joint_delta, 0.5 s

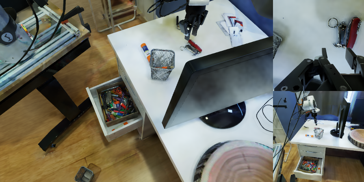R joints 29 52 27 -84 -43 131 87, 501 534 108, 19 -6 -98, 21 98 -2, 40. Camera 692 -46 666, -30 35 -89, 75 66 0

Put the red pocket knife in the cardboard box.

R524646542740574390387499
